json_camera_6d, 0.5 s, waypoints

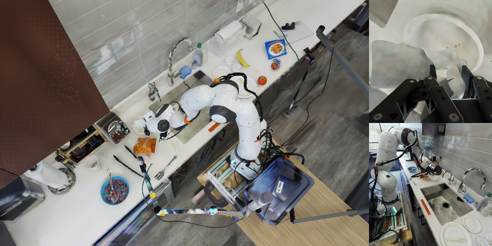R -259 13 1589, -42 0 91, -21 97 -9, 38. Camera 1713, 0 -46 -89
{"arm": {"position": [-0.259, 0.013, 1.589], "rotation": [0.882, 0.226, 0.412, -0.207, 0.974, -0.093], "gripper": 0.038}}

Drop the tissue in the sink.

{"arm": {"position": [-0.126, -0.008, 1.589], "rotation": [0.951, 0.249, 0.181, -0.196, 0.944, -0.266], "gripper": 0.004}}
